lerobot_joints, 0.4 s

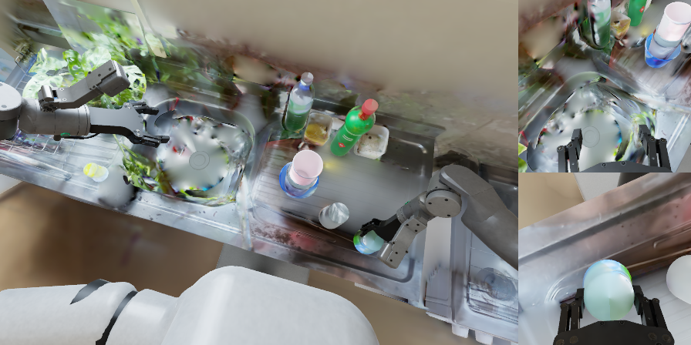R joints 108 60 -133 -104 9 -36 68, 267 -267 182, -35 13 -93, 35 94 0, 58. L joints -79 110 64 -116 -64 43 -58, 345 330 424, 47 -54 -70, -75 -66 0, 71. Camera 141 38 923, 30 8 -95, 27 -96 0
{"right_j1.pos": 107.9, "right_j2.pos": 60.2, "right_j3.pos": -133.4, "right_j4.pos": -103.7, "right_j5.pos": 8.7, "right_j6.pos": -36.0, "right_j7.pos": 67.6, "right_grip.pos": 80, "left_j1.pos": -78.7, "left_j2.pos": 109.9, "left_j3.pos": 63.7, "left_j4.pos": -116.4, "left_j5.pos": -63.6, "left_j6.pos": 43.0, "left_j7.pos": -58.5, "left_grip.pos": 98}

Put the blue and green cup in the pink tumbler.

{"right_j1.pos": 112.0, "right_j2.pos": 61.7, "right_j3.pos": -133.1, "right_j4.pos": -105.4, "right_j5.pos": 12.7, "right_j6.pos": -36.1, "right_j7.pos": 72.0, "right_grip.pos": 22, "left_j1.pos": -78.7, "left_j2.pos": 109.9, "left_j3.pos": 63.7, "left_j4.pos": -116.4, "left_j5.pos": -63.6, "left_j6.pos": 43.0, "left_j7.pos": -58.5, "left_grip.pos": 100}
